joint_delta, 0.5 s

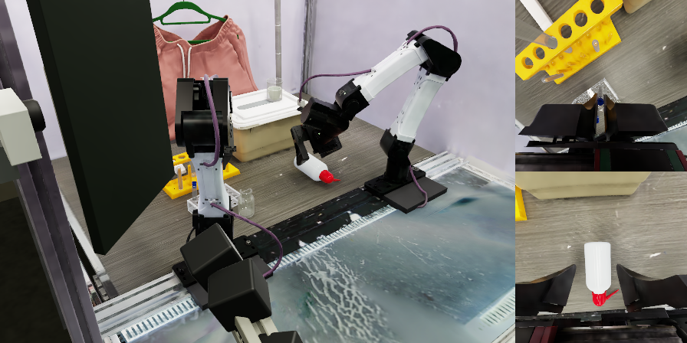R joints 60 72 34 -28 40 56, 191 -135 65, 71 -3 -71, -5 -100 -1, 85. L joints -34 73 49 -34 -3 -3, 242 149 110, 46 -25 -85, -50 -87 -1, 12. Camera -684 659 723, 71 -48 -52, -57 -82 0

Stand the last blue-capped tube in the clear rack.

R485541435625489470501 L498502484524500499488
